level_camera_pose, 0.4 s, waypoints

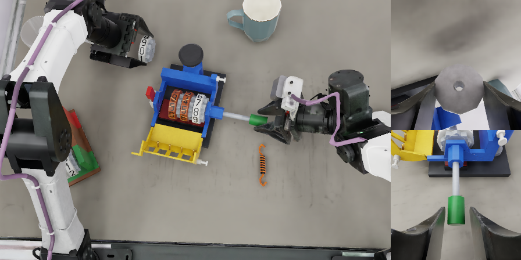R 78 806 283, -91 33 24, 25 0 97, 35. L -184 830 474, 26 94 24, 27 -31 91, 62. Camera 891, -7 95 31, 100 7 0
R519701321409533524525500597035 L454707369526594524527469591062

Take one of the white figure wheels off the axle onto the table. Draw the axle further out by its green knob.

R519701321409533524525500597036 L453711368526594522527471592051
